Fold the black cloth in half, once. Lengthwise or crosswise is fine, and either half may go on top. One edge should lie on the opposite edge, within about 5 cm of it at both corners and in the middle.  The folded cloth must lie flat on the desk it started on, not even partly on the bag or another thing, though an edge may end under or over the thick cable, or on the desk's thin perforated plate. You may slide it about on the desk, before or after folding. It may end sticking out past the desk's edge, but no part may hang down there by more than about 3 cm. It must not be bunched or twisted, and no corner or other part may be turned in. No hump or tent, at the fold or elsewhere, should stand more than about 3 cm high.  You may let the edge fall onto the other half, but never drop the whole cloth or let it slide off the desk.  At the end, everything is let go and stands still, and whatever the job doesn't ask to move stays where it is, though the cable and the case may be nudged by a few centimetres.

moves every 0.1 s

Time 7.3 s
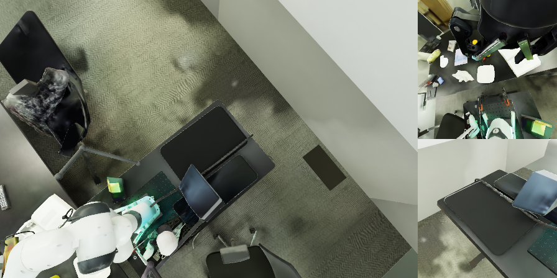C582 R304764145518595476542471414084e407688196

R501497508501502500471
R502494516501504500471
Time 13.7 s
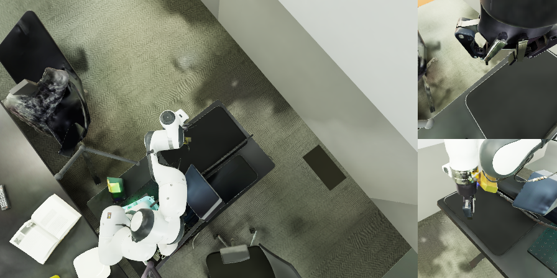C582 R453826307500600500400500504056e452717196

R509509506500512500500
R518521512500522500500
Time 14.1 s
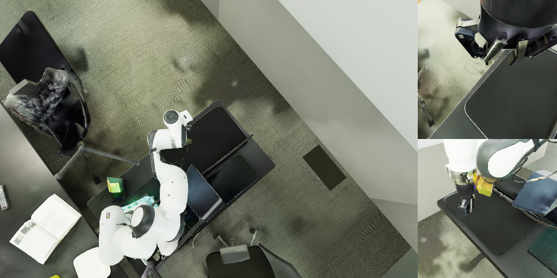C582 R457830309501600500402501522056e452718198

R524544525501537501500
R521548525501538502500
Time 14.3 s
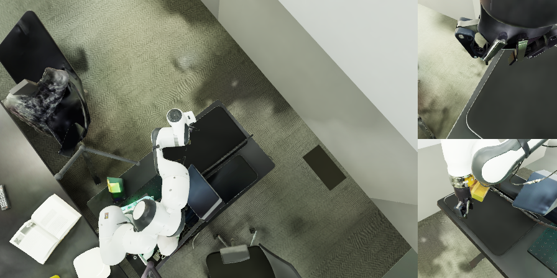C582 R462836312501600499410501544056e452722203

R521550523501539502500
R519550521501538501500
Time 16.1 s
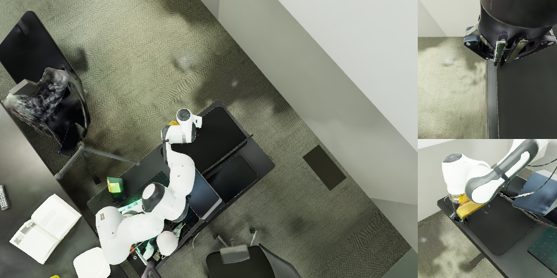C582 R469859319500600500439500579009e455737215

R499505499500500501491
R499505499
R499505499
R499505499
R499505499
R499505499
R499505499
R499505499
R499505499
R499505499
R499505499
R499505499
R499505499
R499505499
R499505499
R499505499
R499505499
R499505499
R497499501
R495493503
R491478508
R487464513
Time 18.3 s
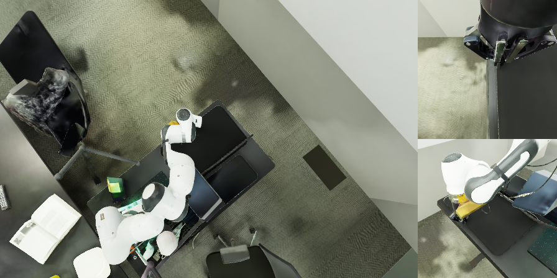C582 R468858321500600501439500579009e454737215

R484448516
R483435514
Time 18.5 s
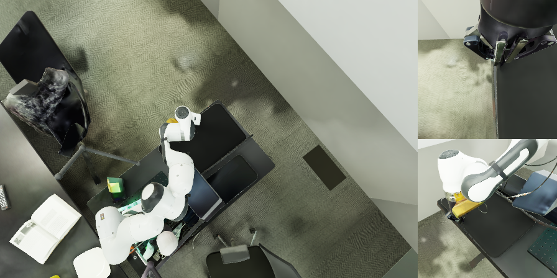C582 R466854325499600503439497579009e454736215

R486427508497500500491
R489423503496499499491
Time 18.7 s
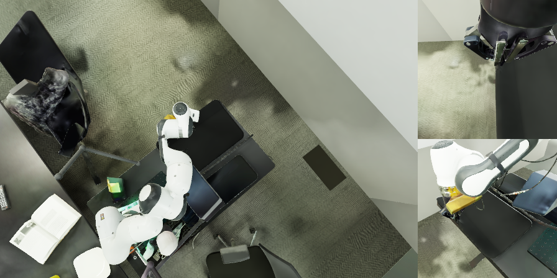C582 R464845328499600504439496579009e452733216

R491422497495499499491
R493422493495499499491
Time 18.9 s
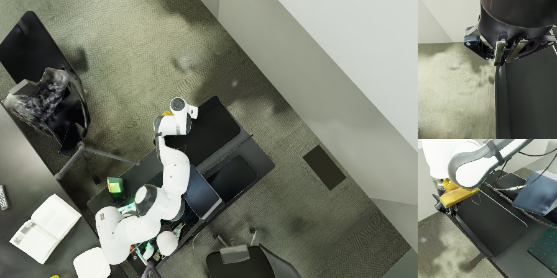C582 R463838330500600504440497580009e451729215

R495432489496498500491
R496442486496498500491
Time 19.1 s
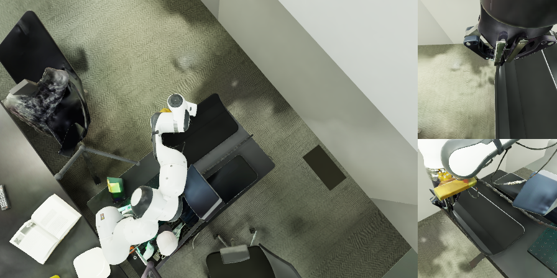C582 R462827331501600503440498580009e448725215

R497461484496497501491
R496475484496497501491
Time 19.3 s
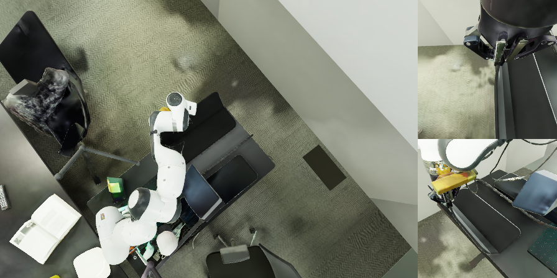C582 R463823331501600503441498580009e447723214

R495484485496497502491
R494487485496497502491
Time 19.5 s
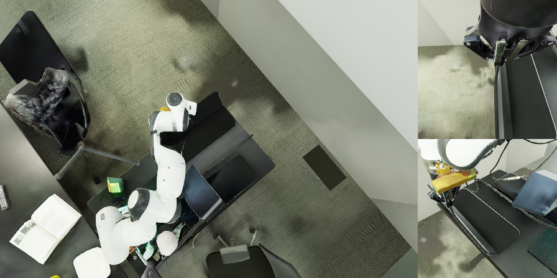C582 R463822331501600503441498580009e447722214

R494487485496497502491
R494487485496497502491
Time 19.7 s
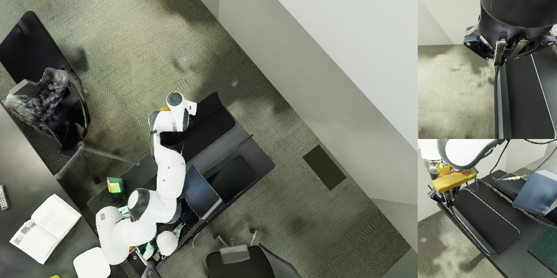C582 R462822330500600502440498580009e447722213

R496487487497497501491
R497489490
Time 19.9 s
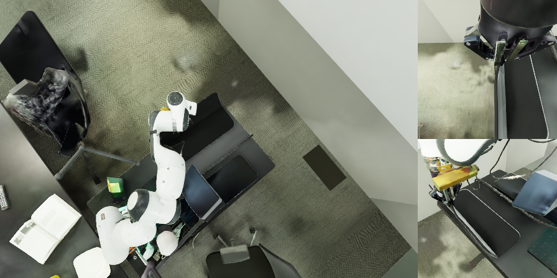C582 R462820329499600501439499579009e447721213

R498494493
R498498495
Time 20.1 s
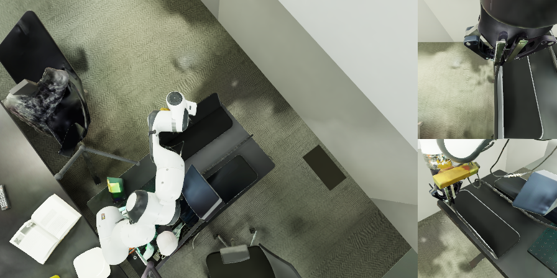C582 R462818328499600500438500579009e447720212

R498501497
R499502499
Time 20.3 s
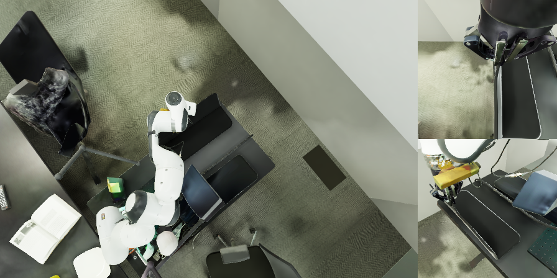C582 R461818327500600499438500578009e446719212

R500502501
R501501502
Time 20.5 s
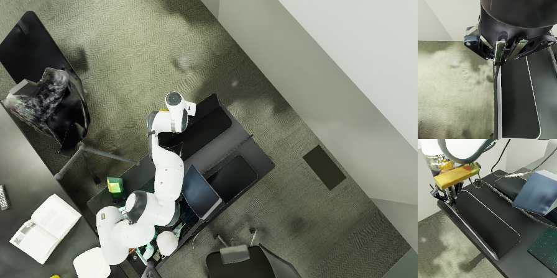C582 R461819326500600499438500578009e446719212

R501501503
R501501503
R501501503
R501501503
R501501503
R501501503
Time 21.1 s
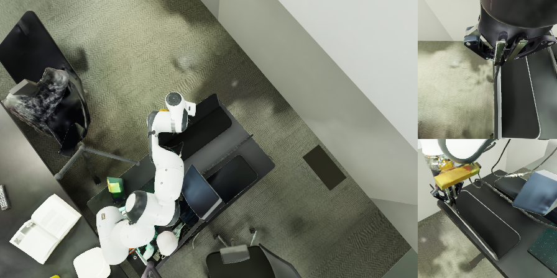C582 R461819326500600499438500578009e446719212

R505497498
R508494493
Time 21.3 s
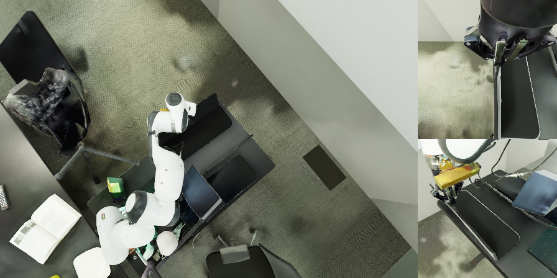C582 R462818326500600500438500578009e446719211

R517488480
R523483469
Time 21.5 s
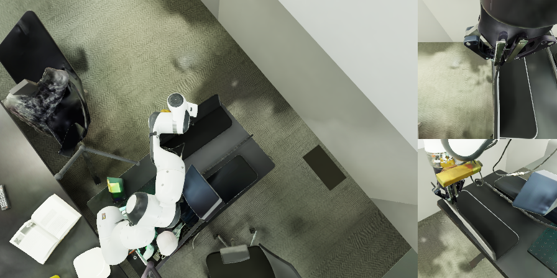C582 R464817324500600500439500579009e447718209

R530484458
R533488451
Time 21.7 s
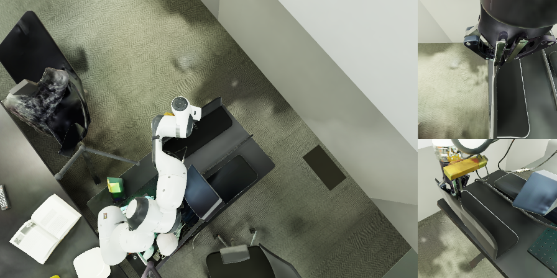C582 R470815319499600500439499579009e448716204

R533499448
R531510448
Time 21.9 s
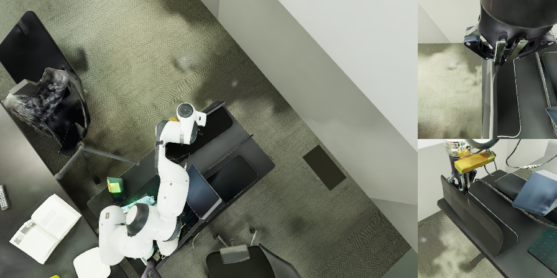C582 R476815311500600500439499579009e449714199

R528521450
R526528452
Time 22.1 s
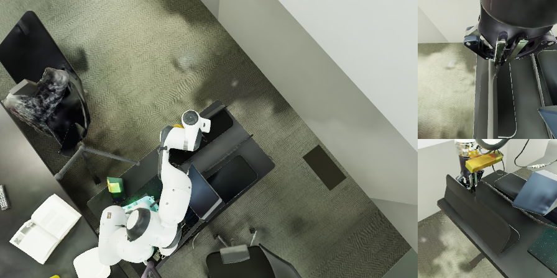C582 R480818304499600501439499580009e450713194

R526534455
R528538457
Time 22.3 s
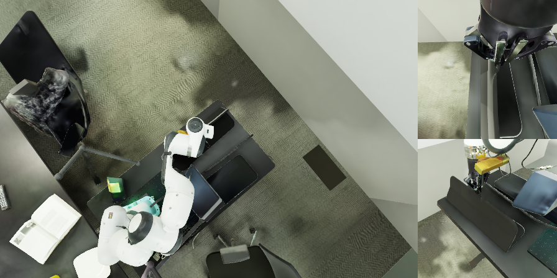C582 R484823297498600500440498580009e451713190

R527543463
R524547468
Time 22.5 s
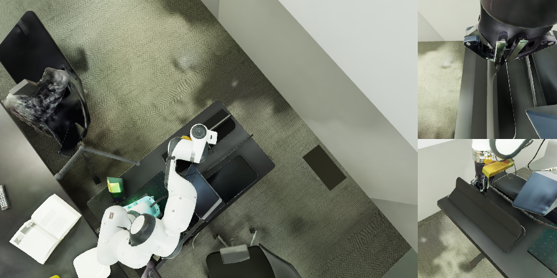C582 R489829291499600500440500580009e452714188

R518550476
R513553483
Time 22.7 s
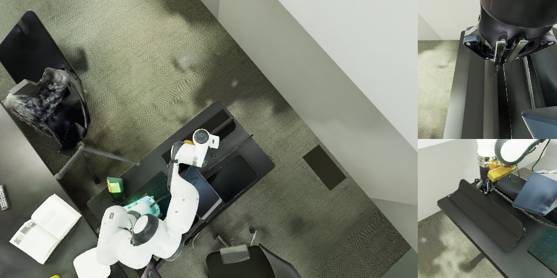C582 R492835286500600499440500580009e453716186

R509553490
R507552495
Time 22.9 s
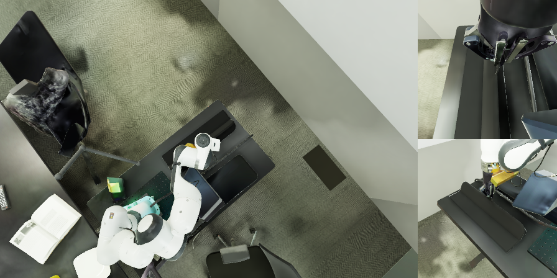C582 R494842283500600500439500579009e456719186

R505544500
R502538504
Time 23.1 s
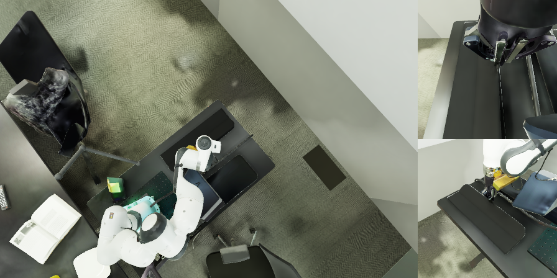C582 R494847282500600500439500579009e457721186

R501526507
R500521508
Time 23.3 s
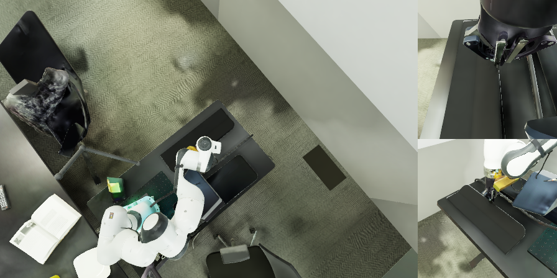C582 R495849281500600501439499579009e458722186

R499518509
R499518509
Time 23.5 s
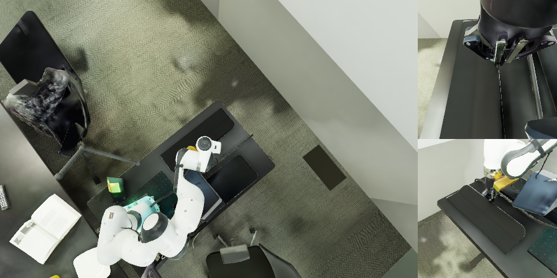C582 R495849281500600501439499579009e458722186

R499518508
R500518508
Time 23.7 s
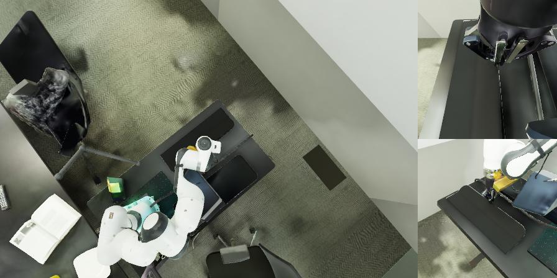C582 R495849282500600500438500579009e458722186

R499517507
R499516506
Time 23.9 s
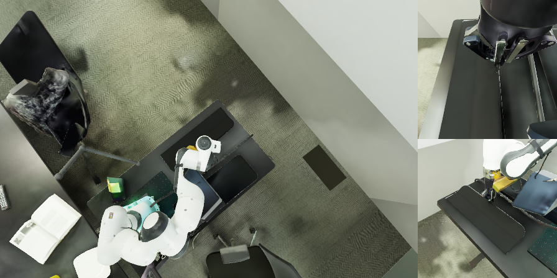C582 R495849282500600500438500578009e458722186

R499516505
R499516505
R499516505
R499515505
R499515505
R499515505
R499515505
R499515504
R499515504
R499515504
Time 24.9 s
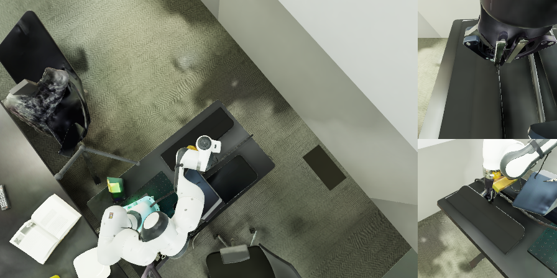C582 R495849282500600501438500578009e458723186

R499515504499500501527
R499515504499500501527
